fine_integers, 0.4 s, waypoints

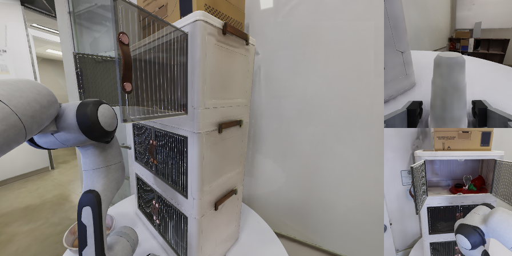R 374 -132 17, 24 -91 -34, -97 -26 2, 56. Camera 82 -322 629, 90 40 -20, 41 -91 1
37363,-13246,1742,16897,-12777,11647,5640

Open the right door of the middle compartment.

38065,-7534,16949,18456,-10848,13270,5638
